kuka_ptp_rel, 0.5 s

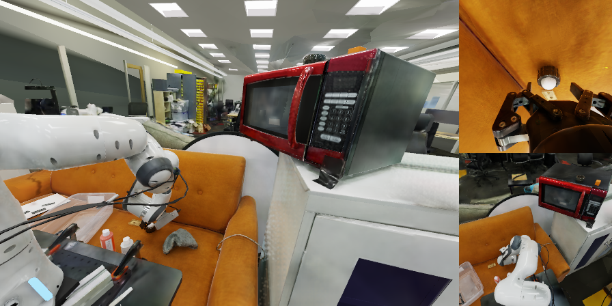R joints -28 93 27 -90 -28 179 -71, 553 124 45, 15 43 -89, -94 34 1, 86. Camera -120 -463 817, 92 18 -34, 22 -97 7

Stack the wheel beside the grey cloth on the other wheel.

PTP_REL {A1 0.02, A2 -0.02, A3 -0.04, A4 -0.07, A5 -0.08, A6 0.09, A7 0.09}
